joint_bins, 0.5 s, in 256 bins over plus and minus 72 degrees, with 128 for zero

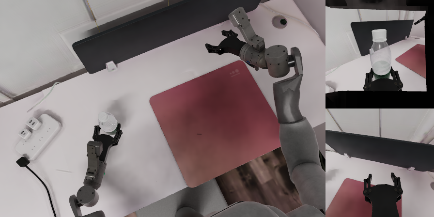R joints 14 24 9 -95 -1 54 37, 577 -315 220, 78 23 -57, 29 -96 1, 72. L joints 12 10 -1 -90 -5 -3 -36, 469 145 95, 82 -55 -18, -56 -83 0, 60. Camera 190 53 1038, 27 -11 -96, -39 -92 0

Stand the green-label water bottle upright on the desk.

128 128 128 128 128 128 128 255 130 129 126 114 127 140 128 68
